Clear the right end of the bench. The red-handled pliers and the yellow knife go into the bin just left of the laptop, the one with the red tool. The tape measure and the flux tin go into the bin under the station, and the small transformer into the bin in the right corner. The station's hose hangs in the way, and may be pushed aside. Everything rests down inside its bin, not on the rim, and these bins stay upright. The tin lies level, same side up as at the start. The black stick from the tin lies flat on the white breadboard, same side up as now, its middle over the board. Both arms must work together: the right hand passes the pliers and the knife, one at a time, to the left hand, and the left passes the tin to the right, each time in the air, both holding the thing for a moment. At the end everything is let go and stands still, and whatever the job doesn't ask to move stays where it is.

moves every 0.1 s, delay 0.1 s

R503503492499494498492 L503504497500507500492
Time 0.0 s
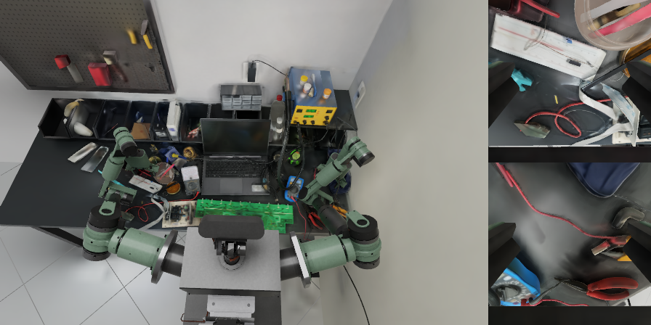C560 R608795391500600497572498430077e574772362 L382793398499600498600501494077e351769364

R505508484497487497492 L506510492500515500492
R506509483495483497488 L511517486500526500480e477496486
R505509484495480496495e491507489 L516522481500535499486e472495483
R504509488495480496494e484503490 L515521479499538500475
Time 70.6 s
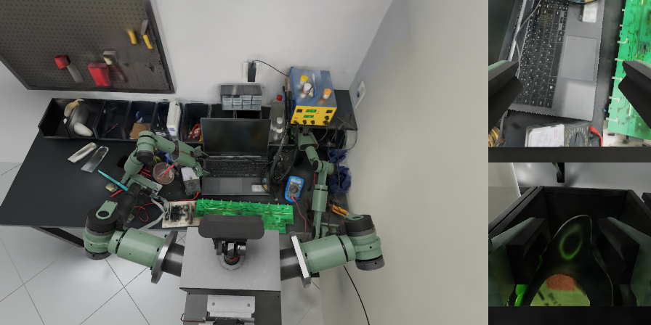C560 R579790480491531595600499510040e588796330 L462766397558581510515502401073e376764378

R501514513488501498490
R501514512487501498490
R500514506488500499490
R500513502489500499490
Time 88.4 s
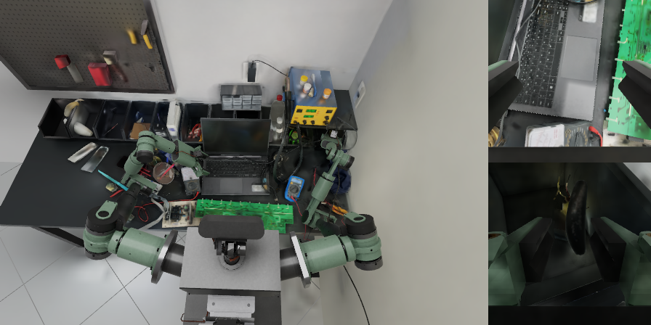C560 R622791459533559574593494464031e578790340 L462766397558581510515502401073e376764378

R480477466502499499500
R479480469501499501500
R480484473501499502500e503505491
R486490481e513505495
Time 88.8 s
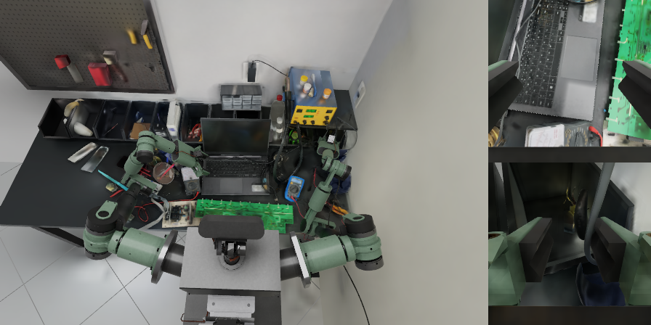C560 R613782446531557576594496465031e577793333 L462766397558581510515502401073e376764378

R493493488
R496497494
Re505501501
Re506501501
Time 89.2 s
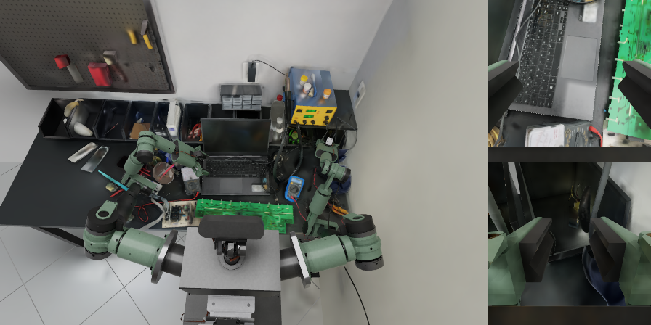C560 R611780443531556577594496465031e579794332 L462766397558581510515502401073e376764378

hold
hold
hold
hold
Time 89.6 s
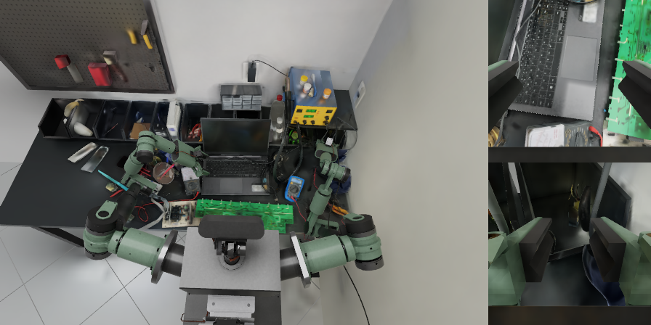C560 R611780443531556576594495465031e580794332 L462766397558581510515502401073e376764378

hold
hold
hold
hold
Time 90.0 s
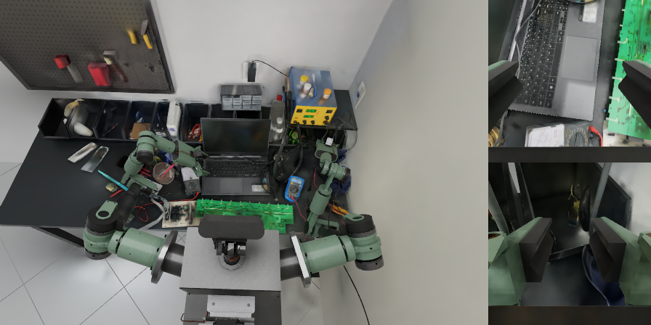C560 R611780443531556576594495465031e580794332 L462766397558581510515502401073e376764378

hold
hold
hold
hold
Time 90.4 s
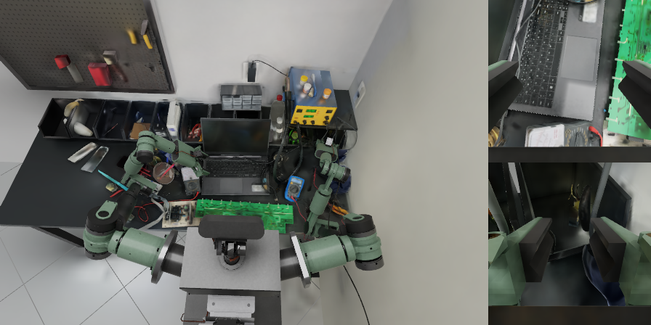C560 R611780443531556576594496465031e580794332 L462766397558581510515502401073e376764378

hold
hold
hold
hold
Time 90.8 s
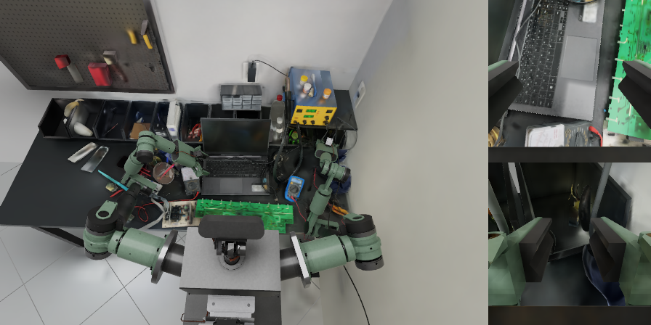C560 R611780443531556576594496465031e580794332 L462766397558581510515502401073e376764378

done
